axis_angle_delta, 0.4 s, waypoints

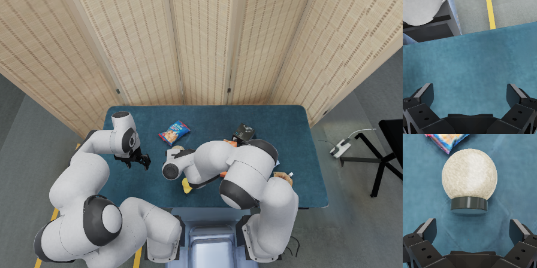R 341 186 92, 47 4 -88, 6 -100 -1, 85. L 269 371 208, -36 -1 -93, 17 98 -8, 85. Camera -122 25 1242, 49 2 -87, 0 -100 -2

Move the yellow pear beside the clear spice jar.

right position: 0.4 0.6 -0.9; rotation: -0.23 -0.97 0.06 2.5; gripper: 8.5
left position: 0.0 -0.2 0.0; rotation: -0.55 -0.79 -0.26 0.3
